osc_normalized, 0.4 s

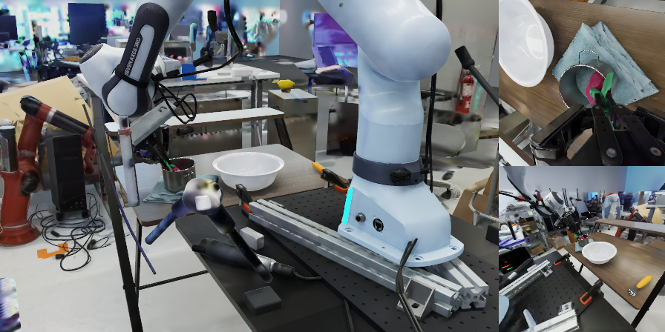R 523 286 104, 17 -47 -86, -20 84 -50, 10. Camera -597 546 493, 86 -39 -33, -41 -91 0

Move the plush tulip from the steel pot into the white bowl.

[0.029, -0.113, 0.208, 0.000, 0.000, 0.000, 0.99]
